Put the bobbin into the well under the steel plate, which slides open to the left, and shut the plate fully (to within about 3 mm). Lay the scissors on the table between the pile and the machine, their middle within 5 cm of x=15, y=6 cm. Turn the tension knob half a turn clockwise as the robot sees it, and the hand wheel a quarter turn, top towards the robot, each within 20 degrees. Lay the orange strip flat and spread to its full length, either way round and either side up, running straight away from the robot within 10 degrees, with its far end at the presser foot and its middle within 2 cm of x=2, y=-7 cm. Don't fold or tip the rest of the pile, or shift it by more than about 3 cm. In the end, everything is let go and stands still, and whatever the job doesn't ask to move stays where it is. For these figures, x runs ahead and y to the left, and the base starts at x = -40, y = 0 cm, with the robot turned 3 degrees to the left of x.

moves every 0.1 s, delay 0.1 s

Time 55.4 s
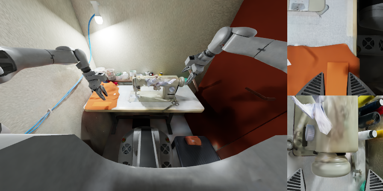C539 R586582411486587547499453588115e620532293 L416614382522597502504501400045e394504300 E500539

R496529508498500500494e496502505
R497524505e498499503
R497509507
R498507502500500501495
R498506499499500501495
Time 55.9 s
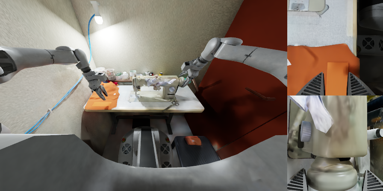C539 R585591415486588546499454589107e618534296 L416614382522597502504501400045e394504300 E500539

R499505499499500500490
R499504500500500500490
R500503500500500500490
R500502501501500500490
R500502501500500500495
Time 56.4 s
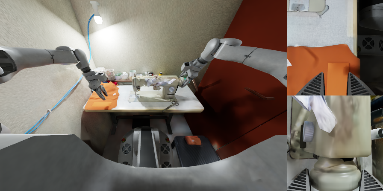C539 R584592414485588545499455589097e618534296 L416614382522597502504501400045e394504300 E500539

R500502501500500500495
R500502501500500500495
R500502501500500500505
R500502501
R500502501
R500502501
R500502501
R500502501
R500502501
R500502501
R500502501
R500502501
R500502501
R500502501
R500502502505500500500
R500501502510500500500
R501501502514500500500
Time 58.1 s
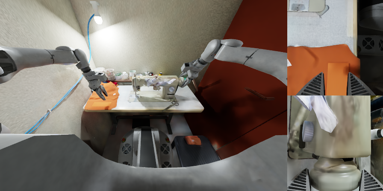C539 R584592414485586548498451587097e620534293 L416614382522597502504501400045e394504300 E500539

R501502502516500500500
R501502501516501500500
R501501501516501500500
R501501502516500500500
R501501502516500500500
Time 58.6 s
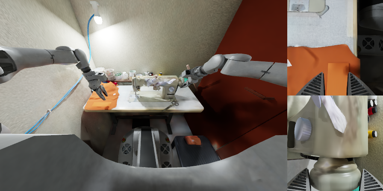C539 R584592415485570570499429570097e628536277 L416614382522597502504501400045e394504300 E500539

R501501502516500500500
R501501502516500500500
R501501502516500500500
R501501502516500500500
R501503501517500499500
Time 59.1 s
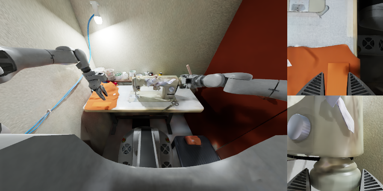C539 R584592415485547587500412548097e631537265 L416614382522597502504501400045e394504300 E500539

R501502501516500499500
R502500501516500499500e497519491
R502498502515501500500e494525492 B500500508
R503503499518501499500e492530491 B500500508
R500500500500500500500 B500500500
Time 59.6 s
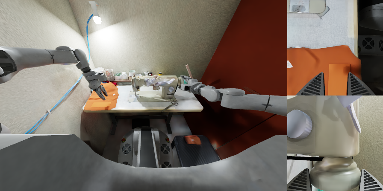C539 R583591416485526595499403526095e631542261 L416614382522597502504501400045e394504300 E500539

R500500500500500500500 B500500500
R500496503
R500495504
R501496502
R501496504
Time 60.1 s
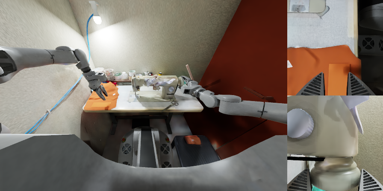C539 R583591415485520597499402520094e630545259 L416614382522597502504501400045e394504300 E500539

R501496504504500500507
R500500500500500500500 B500500500
R500500500500500500500
R503497498
R503498497
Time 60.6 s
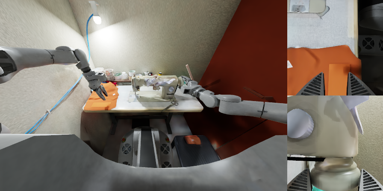C539 R583591415484519597500402520093e630545259 L416614382522597502504501400045e394504300 E500539

R503498499500500500516
R503498500501500500516
R503501499500501500509
R503504499
R503505499
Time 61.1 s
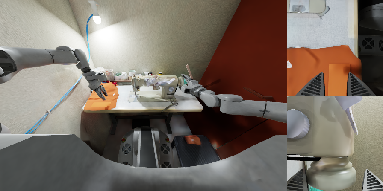C539 R583589415484518597500402518107e630545259 L416614382522597502504501400045e394504300 E500539

R502505499
R502504499
R501504503499500499500
R498504507
R497499506501499499495
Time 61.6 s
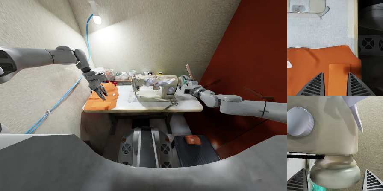C539 R584591415485520597499402520107e630545259 L416614382522597502504501400045e394504300 E500539

R498496503501499500495
R498497502501499500490
R498497502501500500490
R498497501501500500490
R498498501500500500490
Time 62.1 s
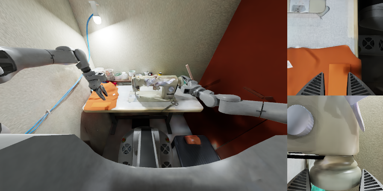C539 R584591417485519597499402519096e630546259 L416614382522597502504501400045e394504300 E500539

R498498501500499500495
R498498501500499500495
R498498501501500500495
R498498501501500500505
R498498501
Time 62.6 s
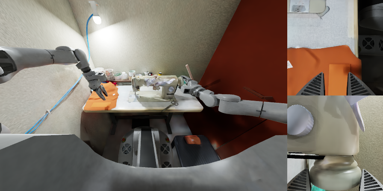C539 R584591417485519597499402519096e630546260 L416614382522597502504501400045e394504300 E500539

R498498500
R498498500
R499498501
R498498501
R498498500
R499498500
R499498501
R499498501
R499498500
R499498500
R499498501505499500500
R499498501510499500500
R499498501514500500500
R499498500516500500500
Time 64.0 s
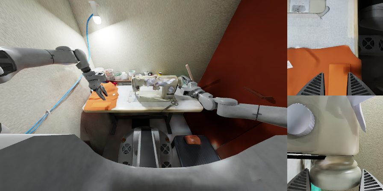C539 R584591417484510598499401510096e628550259 L416614382522597502504501400045e394504300 E500539

R499498500517500500500
R499498500517500500500
R499498501517500500500e476538502
R499497501517500500500e472538504
R499499500516500501500
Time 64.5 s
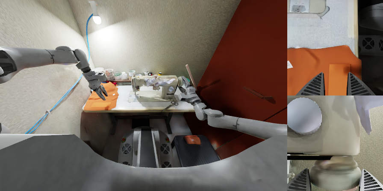C539 R584590417484481597498402481096e619565261 L416614382522597502504501400045e394504300 E500539

R500498500516500501500
R500497500515500501500
R500497501513500501500e461528516
R499498502508500501500e474518509
R500500500500500500500
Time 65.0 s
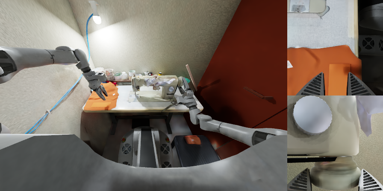C539 R583590416483460590499409459094e607577266 L416614382522597502504501400045e394504300 E500539

R500500500500500500500
R502500502
R502500502
R502500502
R502500502
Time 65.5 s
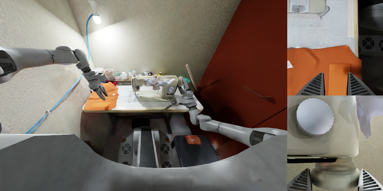C539 R583590415483459590498409458092e606578266 L416614382522597502504501400045e394504300 E500539

R502500502500500500528
R501500502500500500528
R501501500499501500515
hold
R503503500
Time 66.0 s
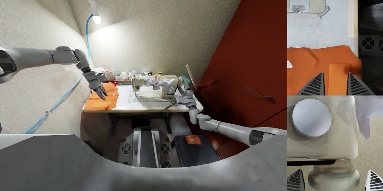C539 R582589416482459590498409458119e606578267 L416614382522597502504501400045e394504300 E500539

R504503500
R502502500
R503506485497500501500 L500507503500500500495
R505510471495500501500 L501514506500500500495
R508514463494501500500 L502518506500501499490
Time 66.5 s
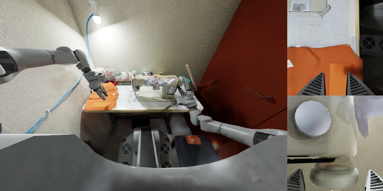C539 R583591412483461591499408461119e609576263 L415615383522598502504501400041e395504301 E500539

R509513462494501500500e518490461 L503519506500501499491
R514510463493500500495e518486461 L503519507500500499495e513504513
R516516460492499500495 L504519507e515504514
R524510461492500500490 L502506508
R530501463493500499490 L502500504
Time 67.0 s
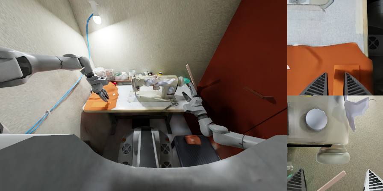C539 R591595395485471594500404471112e620568247 L416625386523597502504501400031e400508307 E500539

R532497464494499499490e524457476
R533497465494499499500e520455478
R517511473493499499500
R501513486496498499500 Le504495502
R497502497 Le504495502
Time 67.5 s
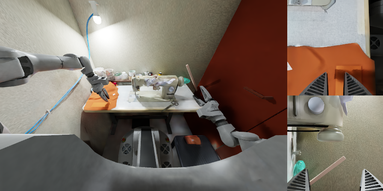C539 R605593381485479597499402479100e629550239 L416625386523597501504501400031e400507307 E500539

R498499499 L501494505
R498498499 L501498501
R498498500 L498502498
R498499500 L498502499
hold
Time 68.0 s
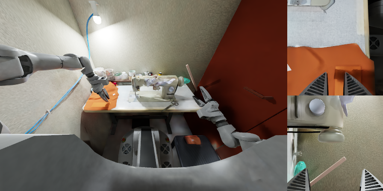C539 R605594381484479597499402479100e629550238 L416625387523597502504501400031e401507308 E500539

hold
hold
hold
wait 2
L500505500
L501511500
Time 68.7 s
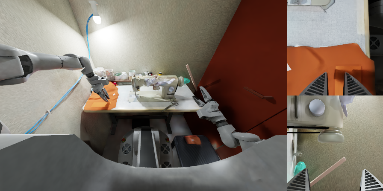C539 R605594381484479597499402479100e629550238 L416625387523597502504501400031e401507308 E500539

L501514498
L500513497
L500511497
L500509497
L500506498500501499492e505499504
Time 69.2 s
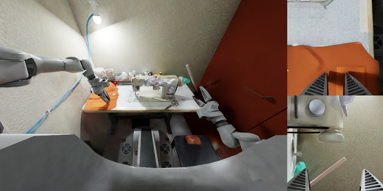C539 R605594381484479597499402479100e629550238 L416630387523597502504502400031e402509309 E500539

L500504498500501499492e505498503
L500497503501500501485
L500499501500500501486
L499500500500500500490
L498501499499500500493
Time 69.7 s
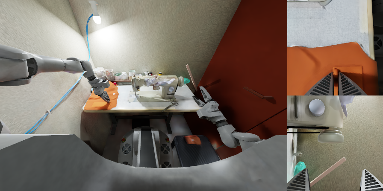C539 R605594381484479597499402479100e629550238 L416631387524597503503502400008e404508310 E500539

L500501498499500500495
L502500499500500500495
hold
L498499501
L498499501
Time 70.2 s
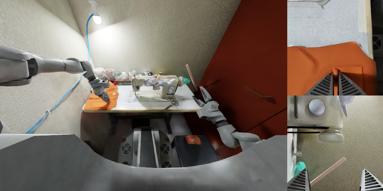C539 R605594381484479597499402479100e629550238 L417631386524597502503501400008e404508310 E500539

hold
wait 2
L500494500
L500489500
L500485499
L500482498
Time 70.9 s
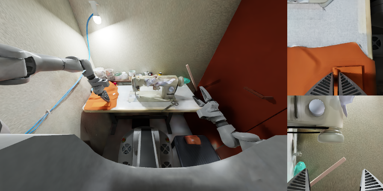C539 R605594381484479597499402479100e629550238 L417628387524597502503501400008e403507309 E500539

L500478497
L501475495
L504472492500496500493e491475486
L507469489500493500493e489472482
L514462489502488499493
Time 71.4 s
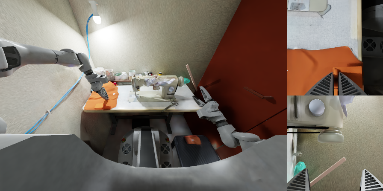C539 R605594381484479597499402479100e629550238 L418617383523597502506500400008e399499304 E500539

L518462484502483498493
L520468481501481498493
L520472482501481498493
L521481484502481498493
L522486487503481497493
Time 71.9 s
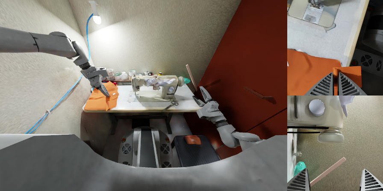C539 R605594381484479597499402479100e629550238 L428602375524596511536502407008e390489291 E500539

L522493487502481497493
L522497488502481497493
L521501486501482497493
L520503484501482498493
L520503485501481498493
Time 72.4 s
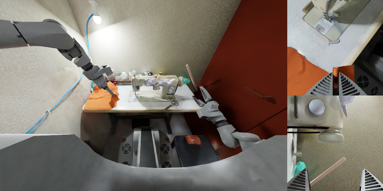C539 R605594381484479597499402479100e629550238 L441597371524594525566504425008e386490283 E500539

L520503485502481498493
L522501487502480498493e498497495
L525498489503479497493e499495495
L526494494505478497493
L526496496505480497493
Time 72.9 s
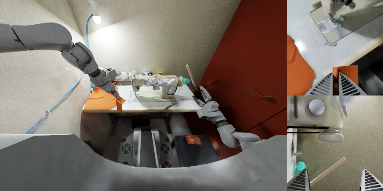C539 R605594381484479597499402479100e629550238 L452598365517592535587502451008e385491282 E500539

L526507496505481497493
L527515496505482497493
L530526495504482497493
L530533496504482498493e528502544
L531538495504483498493e551487558
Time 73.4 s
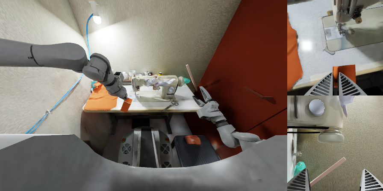C539 R605594381484479597499402479100e629550238 L464604365506587549599502484008e390492290 E500539

L532533500506484499493
L521515505506490500493e555485542
L510506501502496500493e528493518
L503502499
hold
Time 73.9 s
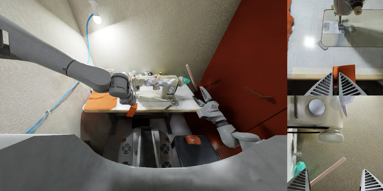C539 R605594381484479597499402479100e629550238 L474614365498584554600500502008e409488309 E500539

hold
hold
hold
hold
hold
